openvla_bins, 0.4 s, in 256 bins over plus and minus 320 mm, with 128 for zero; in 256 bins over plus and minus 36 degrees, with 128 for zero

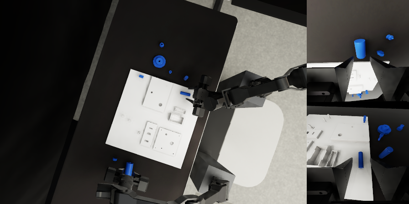R 170 -37 1153, -72 -16 68, 24 -97 3, 44. L -114 318 1114, 0 -18 98, -96 -28 -5, 41. Camera 1196, 0 -4 -100

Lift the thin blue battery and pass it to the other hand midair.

128 128 134 128 128 130 93 128 128 128 127 128 129 124
